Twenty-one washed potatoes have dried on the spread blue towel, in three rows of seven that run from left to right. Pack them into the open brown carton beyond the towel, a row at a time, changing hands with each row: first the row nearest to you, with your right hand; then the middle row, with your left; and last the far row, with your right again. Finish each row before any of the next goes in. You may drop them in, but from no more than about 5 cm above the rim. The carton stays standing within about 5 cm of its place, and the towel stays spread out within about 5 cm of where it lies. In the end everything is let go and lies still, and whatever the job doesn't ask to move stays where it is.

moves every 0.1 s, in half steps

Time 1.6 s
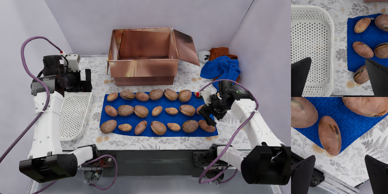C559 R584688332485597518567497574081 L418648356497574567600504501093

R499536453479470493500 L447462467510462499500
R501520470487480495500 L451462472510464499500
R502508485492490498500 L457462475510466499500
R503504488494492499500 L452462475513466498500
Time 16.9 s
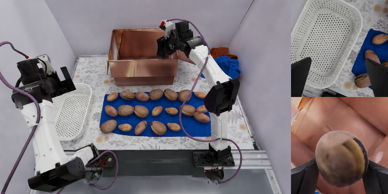C559 R518650419442554561574502568061 L402638347471568567592500540093

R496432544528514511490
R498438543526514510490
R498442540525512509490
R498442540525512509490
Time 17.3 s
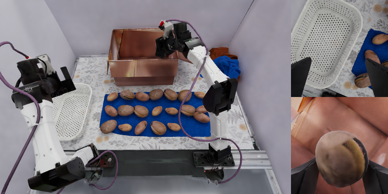C559 R517652420443554562575504565061 L402638347471568567592500540093

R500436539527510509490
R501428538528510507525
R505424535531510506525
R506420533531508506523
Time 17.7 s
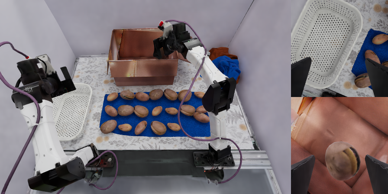C559 R516652421443553563576505565084 L402638347471568567592500540093

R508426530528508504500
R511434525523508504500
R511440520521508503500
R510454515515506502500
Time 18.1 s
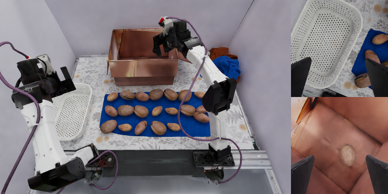C559 R516647424443547568577501563085 L402638347471568567592500540093

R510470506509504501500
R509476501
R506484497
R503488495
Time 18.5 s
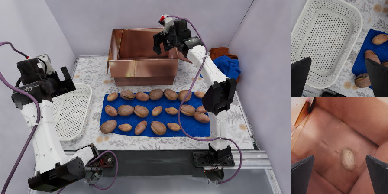C559 R516645425444545570578500562085 L402638347471568567592500540093

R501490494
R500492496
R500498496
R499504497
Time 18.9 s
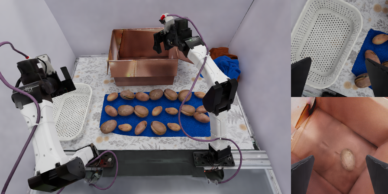C559 R516643425444543571578499562085 L402638347471568567592500540093

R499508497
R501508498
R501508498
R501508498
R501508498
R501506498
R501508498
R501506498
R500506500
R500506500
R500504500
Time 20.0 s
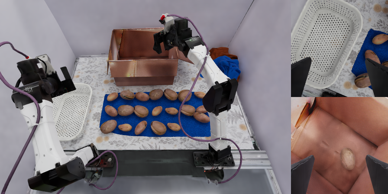C559 R517643424444544570578499562085 L402638347471568567592500540093

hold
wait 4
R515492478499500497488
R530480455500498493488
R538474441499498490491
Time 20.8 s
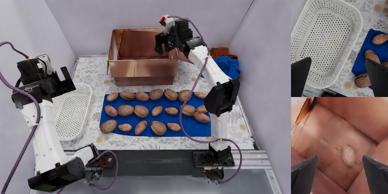C559 R518643421445547569578499563073 L402638347471568567592500540093

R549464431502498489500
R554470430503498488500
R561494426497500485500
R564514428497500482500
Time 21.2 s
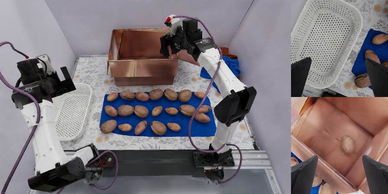C559 R524636408445547569576493565073 L402638347471568567592500540093

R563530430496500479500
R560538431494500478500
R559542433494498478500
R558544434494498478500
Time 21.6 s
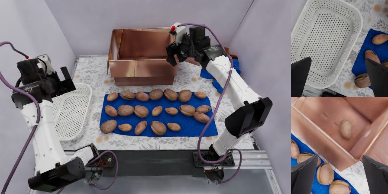C559 R532638396449553568574487566073 L402638347471568567592500540093

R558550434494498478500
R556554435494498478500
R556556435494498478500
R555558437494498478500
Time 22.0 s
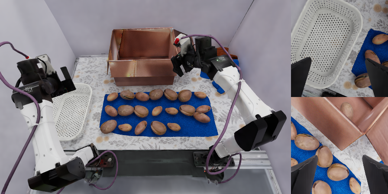C559 R539643384453558566571481568073 L402638347471568567592500540093

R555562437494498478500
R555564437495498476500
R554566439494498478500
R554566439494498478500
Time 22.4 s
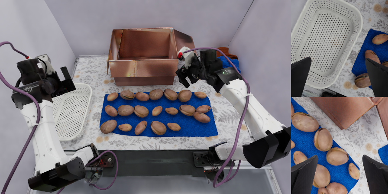C559 R546649373457562565567474569073 L402638347471568567592500540093

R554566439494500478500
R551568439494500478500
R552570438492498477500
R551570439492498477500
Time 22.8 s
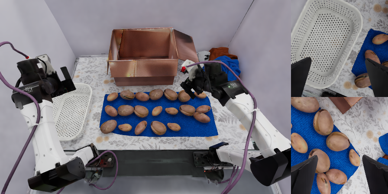C559 R553656362462566565564468570073 L402638347471568567592500540093

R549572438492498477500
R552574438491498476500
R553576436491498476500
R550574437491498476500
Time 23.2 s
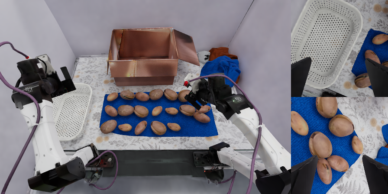C559 R559663352466569564559462572073 L402638347471568567592500540093

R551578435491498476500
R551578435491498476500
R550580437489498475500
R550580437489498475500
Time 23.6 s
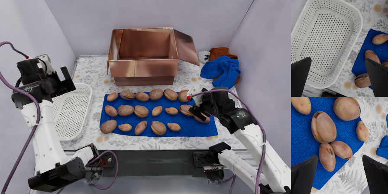C559 R566671342471571565553456572073 L402638347471568567592500540093

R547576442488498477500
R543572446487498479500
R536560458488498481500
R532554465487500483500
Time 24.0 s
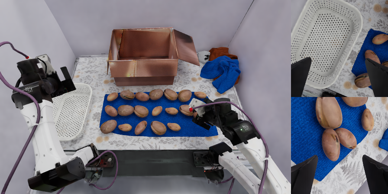C559 R571677334475571566548451572073 L402638347471568567592500540093

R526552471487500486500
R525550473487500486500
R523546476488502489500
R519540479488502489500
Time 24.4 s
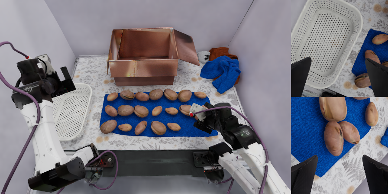C559 R573680331477572565546449573073 L402638347471568567592500540093

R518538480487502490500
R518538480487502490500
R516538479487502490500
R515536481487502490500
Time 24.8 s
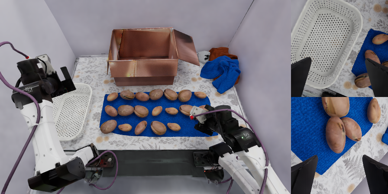C559 R574682329479573565544448573073 L402638347471568567592500540093

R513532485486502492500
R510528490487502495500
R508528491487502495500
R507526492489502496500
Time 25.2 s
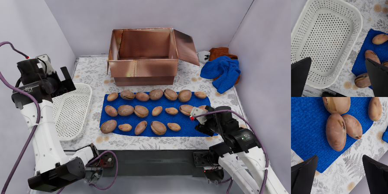C559 R575683329480573565543447573073 L402638347471568567592500540093

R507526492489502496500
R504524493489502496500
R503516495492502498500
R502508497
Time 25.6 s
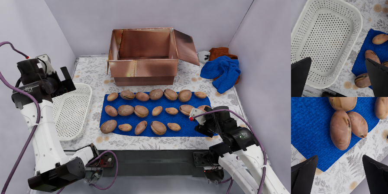C559 R576686328481576562543450575073 L402638347471568567592500540093

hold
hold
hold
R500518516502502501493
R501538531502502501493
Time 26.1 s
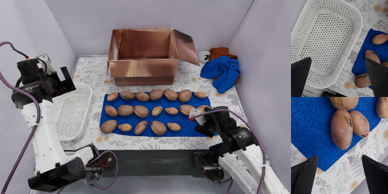C559 R576688328482578561543451576069 L402638347471568567592500540093

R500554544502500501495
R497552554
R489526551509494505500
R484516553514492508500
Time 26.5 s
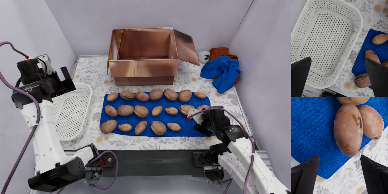C559 R579698331487581557545454577067 L402638347471568567592500540093

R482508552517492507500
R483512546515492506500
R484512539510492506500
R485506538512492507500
